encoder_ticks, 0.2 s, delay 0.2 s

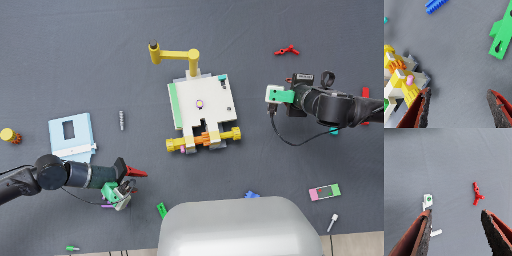R joints 33 127 -50 -41 -76 0, 473 -247 189, 54 10 -84, 84 -17 52, 44. L joints -13 113 -52 -16 40 105, 279 180 130, -12 -75 -65, -60 58 -56, 55. Camera 169 47 1035, 26 -3 -97, -10 -99 0
2423,3494,1477,1584,1180,2045,44,1896,3333,1451,1870,2503,3246,55

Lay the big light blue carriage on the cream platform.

2423,3494,1477,1584,1180,2045,45,1843,3323,1393,2139,2778,3335,55
